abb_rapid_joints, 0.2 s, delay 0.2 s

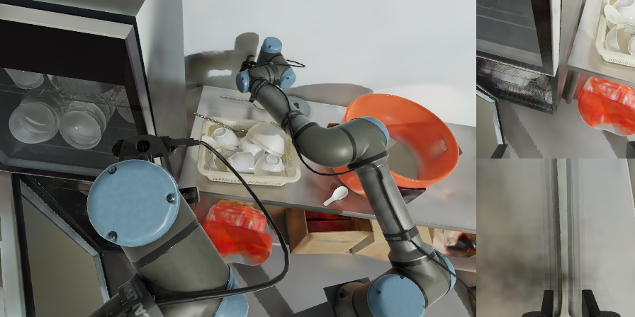R joints -75 -157 -30 -74 91 -48, 921 -186 43, 16 7 -98, 88 -46 11, 24. L joints -62 -37 -113 -96 79 26, 262 232 430, 46 1 -89, 0 -100 -1, 88. Camera 5 184 932, 54 -21 -82, -21 -97 11
T_ROB_R: MoveAbsJ [-75.2,-156.9,-30.4,-74.4,91.2,-48.0], vmax, fine, tool0;
T_ROB_R: g_MoveTo 24.3;
T_ROB_L: MoveAbsJ [-61.5,-36.7,-113.0,-96.3,79.0,25.9], vmax, fine, tool0;
T_ROB_L: g_MoveTo 87.6;

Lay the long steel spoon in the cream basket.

T_ROB_R: MoveAbsJ [-75.0,-159.0,-28.4,-74.8,91.3,-47.3], vmax, fine, tool0;
T_ROB_R: g_MoveTo 24.5;
